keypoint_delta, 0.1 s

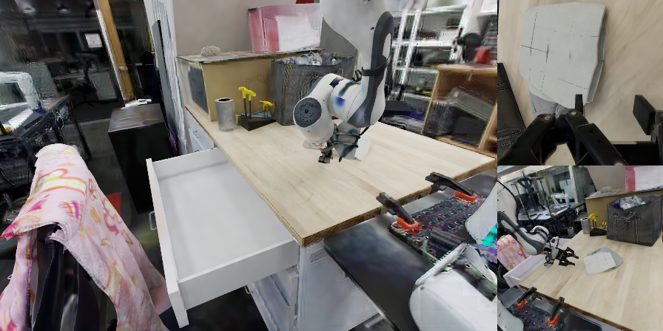R 277 392 796, 43 62 66, -34 78 -52, 55. Camera 629, -3 48 88, 100 7 0

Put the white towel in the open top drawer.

R497506513509493496513489506
